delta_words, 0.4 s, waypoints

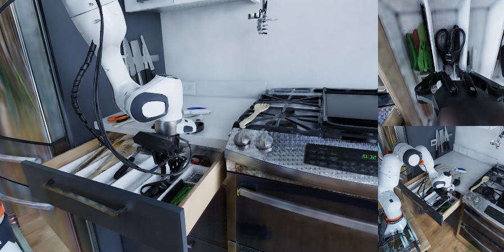R -100 425 702, -10 99 3, -82 -10 56, 37. Camera 318, -2 33 94, 100 6 0

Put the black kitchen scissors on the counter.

R right 3 down 28 away 4 tipaway 2 tipright 1 open 1
